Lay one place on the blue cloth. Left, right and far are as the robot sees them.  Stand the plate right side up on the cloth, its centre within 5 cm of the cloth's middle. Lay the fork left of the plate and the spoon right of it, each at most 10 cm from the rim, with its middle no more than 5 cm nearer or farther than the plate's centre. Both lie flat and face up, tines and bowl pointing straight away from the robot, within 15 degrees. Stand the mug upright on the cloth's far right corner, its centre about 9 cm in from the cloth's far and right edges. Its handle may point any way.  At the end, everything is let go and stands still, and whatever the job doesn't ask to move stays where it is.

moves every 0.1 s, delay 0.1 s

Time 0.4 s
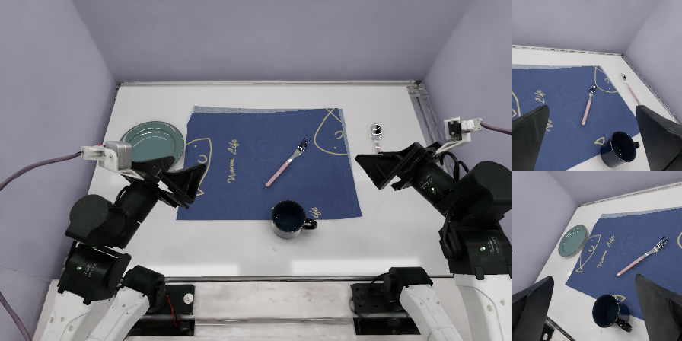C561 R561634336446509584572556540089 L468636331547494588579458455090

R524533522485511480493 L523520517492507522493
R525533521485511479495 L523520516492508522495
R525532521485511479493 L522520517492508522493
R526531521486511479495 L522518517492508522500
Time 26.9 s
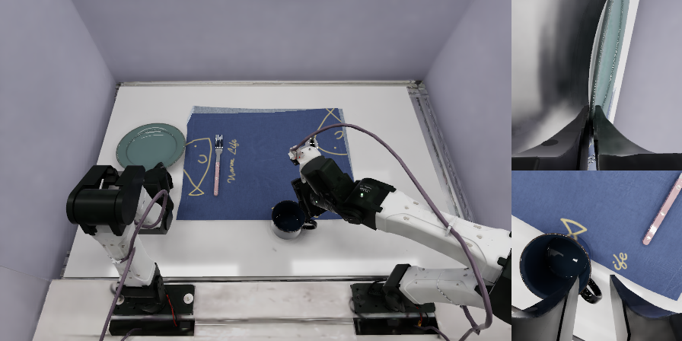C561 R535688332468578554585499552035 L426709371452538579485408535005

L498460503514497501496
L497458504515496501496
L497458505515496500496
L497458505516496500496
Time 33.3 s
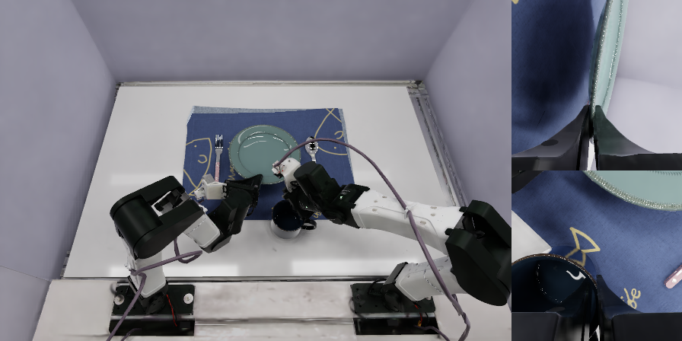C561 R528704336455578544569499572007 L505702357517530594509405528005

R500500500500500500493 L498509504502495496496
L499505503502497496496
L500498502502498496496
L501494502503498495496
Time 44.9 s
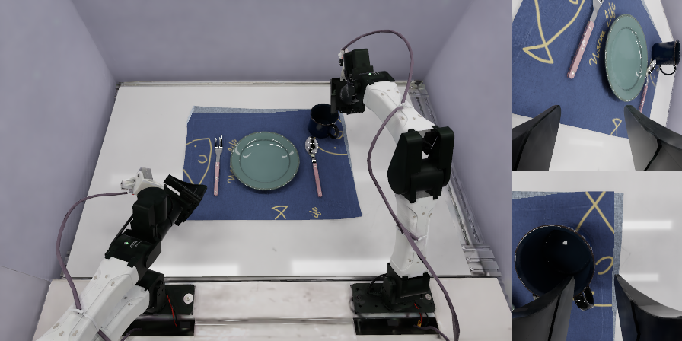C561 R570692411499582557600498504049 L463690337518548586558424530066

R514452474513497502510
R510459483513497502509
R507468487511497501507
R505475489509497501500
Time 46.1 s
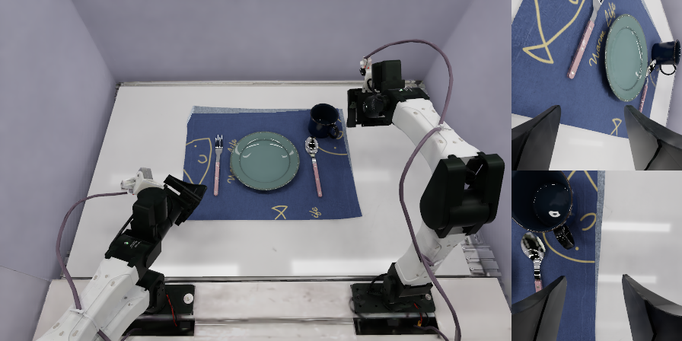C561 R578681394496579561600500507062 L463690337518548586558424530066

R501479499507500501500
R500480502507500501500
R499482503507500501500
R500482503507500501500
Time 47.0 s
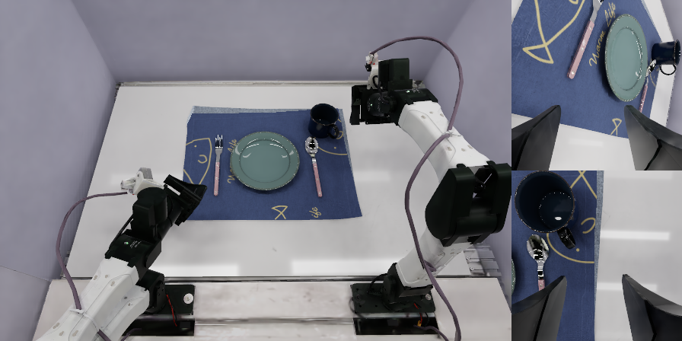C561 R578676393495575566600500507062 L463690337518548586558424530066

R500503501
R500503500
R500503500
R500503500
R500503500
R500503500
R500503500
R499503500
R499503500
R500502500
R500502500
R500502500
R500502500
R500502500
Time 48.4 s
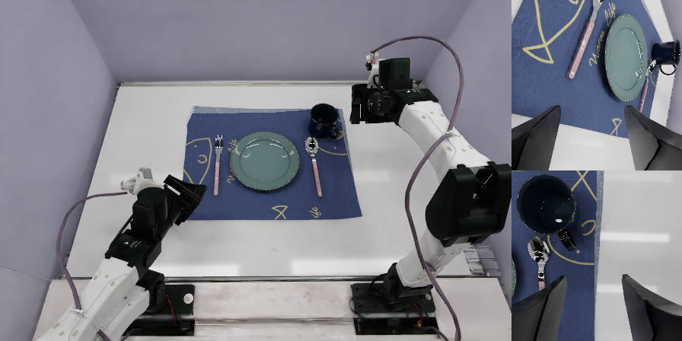C561 R578675393495574567600500507062 L463690337518548586558424530066

hold
hold
hold
hold
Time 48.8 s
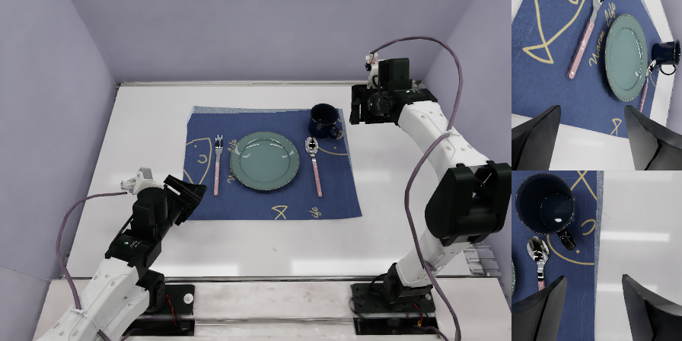C561 R578676393495575566600500507062 L463690337518548586558424530066

hold
hold
hold
hold
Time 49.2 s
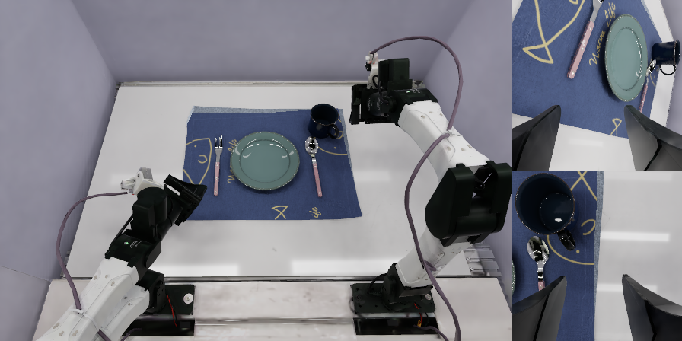C561 R578676393495575566600500507062 L463690337518548586558424530066

done
